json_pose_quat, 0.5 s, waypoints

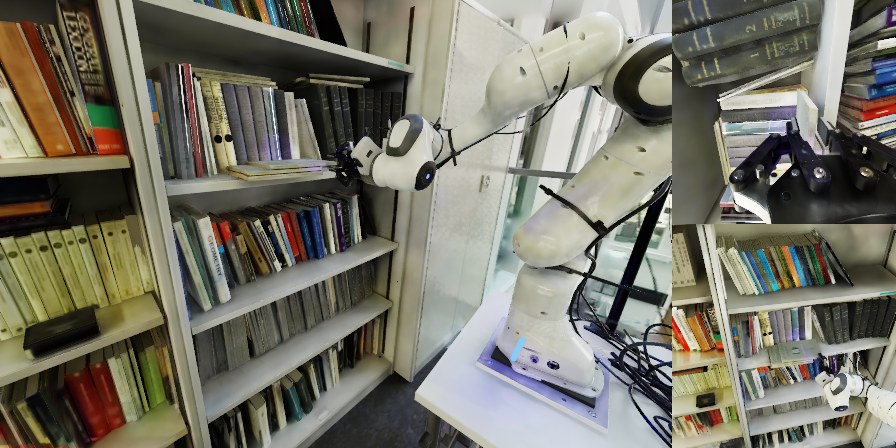R 584 148 476, 99 -10 1, 1 -1 -100, 33. Camera -45 784 567, 65 -69 -32, -72 -69 2
{"arm": {"position": [0.584, 0.148, 0.476], "rotation": [0.473, -0.475, 0.520, -0.530], "gripper": 0.033}}

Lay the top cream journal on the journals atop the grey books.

{"arm": {"position": [0.600, 0.144, 0.472], "rotation": [0.472, -0.476, 0.522, -0.527], "gripper": 0.000}}
